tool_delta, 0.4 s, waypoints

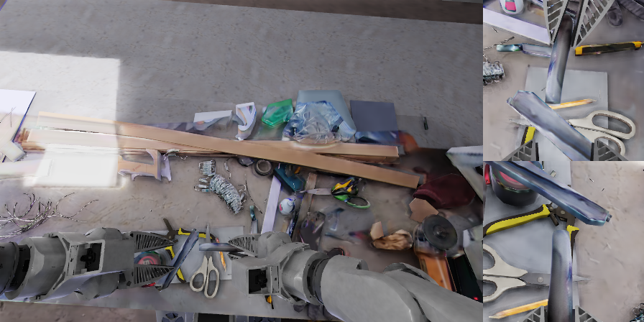R 4 556 12, -50 85 18, -2 -22 98, 18. L -137 517 -4, 51 86 4, 13 -2 -99, 38. Camera 706, 3 92 38, 100 -4 0

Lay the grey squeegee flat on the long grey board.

R500500500500500500482 L563489512496499512499
